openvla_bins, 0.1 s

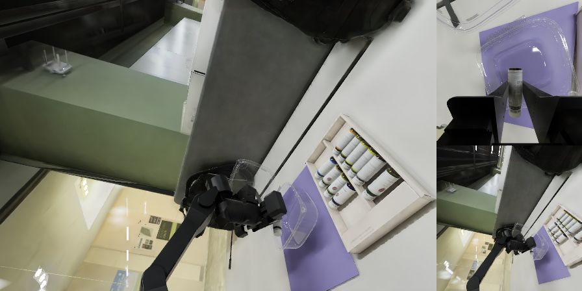R 168 217 602, 84 29 46, 54 -60 -59, 20. Camera 390, -96 -25 -13

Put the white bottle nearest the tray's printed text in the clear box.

129 133 136 116 118 126 38
